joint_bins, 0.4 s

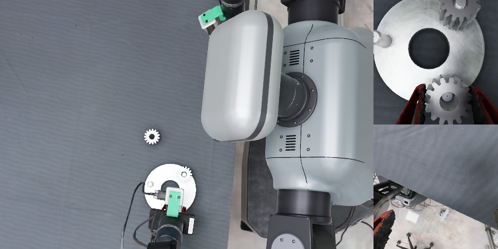R joints -2 102 -21 -37 -75 62, 111 -288 72, -12 18 -98, 37 -91 -21, 92. L joints -5 118 -41 30 58 15, 231 204 43, -3 -42 -91, -100 6 1, 42. Camera 202 187 1257, 1 -17 -99, -100 -9 0

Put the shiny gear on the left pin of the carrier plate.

128 128 128 128 128 128 253 135 131 123 134 126 129 0
